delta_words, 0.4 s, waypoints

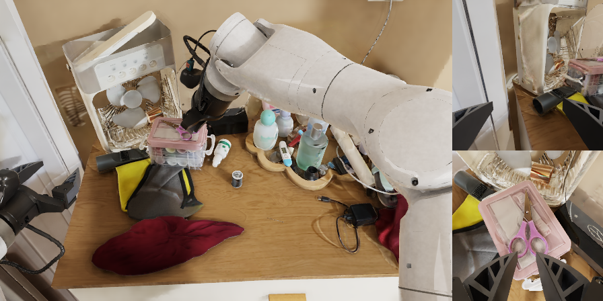R -61 553 531, -40 90 18, 56 8 82, 22. L -336 560 422, 22 28 94, 97 1 -23, 90. Camera 661, 1 76 65, 100 -1 0

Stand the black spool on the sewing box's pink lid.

R right 60 down 17 near 48 tipaway 3 cw 3 tipleft 1 open 11
